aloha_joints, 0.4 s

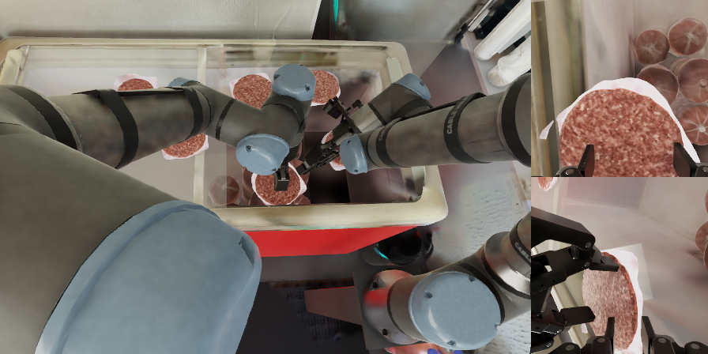R joints -76 -113 -136 -34 141 -16, 339 -137 -1, -32 72 -61, 25 -56 -79, 26. L joints -120 -111 -117 -51 85 -117, 330 -69 -13, -18 1 -98, 98 -5 -18, 70. Camera 56 41 722, 35 -10 -93, -10 -99 7
[-2.097, -1.929, -2.042, -0.898, 1.489, -2.041, 0.80, -1.325, -1.964, -2.376, -0.589, 2.462, -0.283, 0.30]

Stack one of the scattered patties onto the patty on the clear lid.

[-2.097, -1.929, -2.042, -0.898, 1.489, -2.041, 0.80, -1.325, -1.973, -2.376, -0.579, 2.462, -0.283, 0.30]
